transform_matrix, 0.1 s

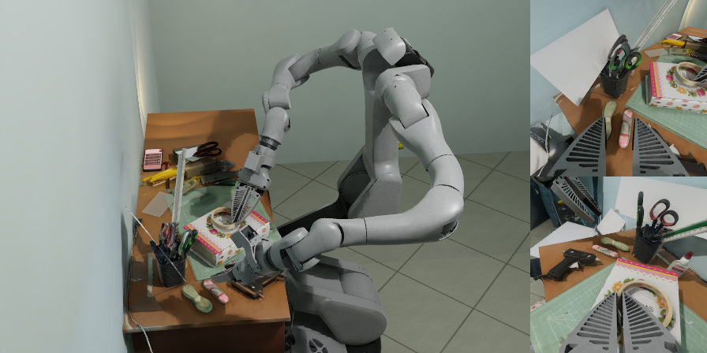R 443 99 95, 44 59 -68, 86 -50 13, 6. L 498 351 119, 53 -53 -67, -71 -71 0, 46. Camera 510 1569 1261, -9 -82 -56, -99 10 0
right matrix: 0.265 0.857 0.442 0.443 0.637 -0.500 0.586 0.099 0.723 0.126 -0.679 0.095; gripper: 0.006
left matrix: 0.472 -0.707 0.526 0.498 -0.470 -0.707 -0.529 0.351 0.746 0.002 -0.666 0.119; gripper: 0.046

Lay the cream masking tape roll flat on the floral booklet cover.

right matrix: 0.270 0.858 0.436 0.441 0.638 -0.499 0.587 0.099 0.721 0.120 -0.682 0.088; gripper: 0.000
left matrix: 0.472 -0.707 0.527 0.498 -0.470 -0.707 -0.528 0.351 0.746 0.002 -0.666 0.119; gripper: 0.048
